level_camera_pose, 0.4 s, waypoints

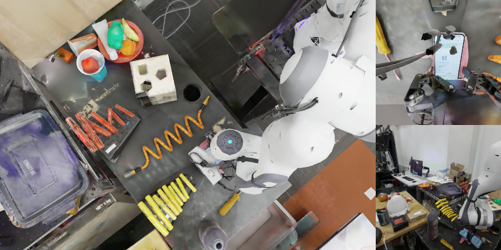R 116 1172 87, -1 100 -1, -63 0 77, 84. Camera 1186, 0 99 16, 100 0 0
R529793272499600499437500577084

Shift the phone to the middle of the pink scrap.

R530771272500600500437500578084
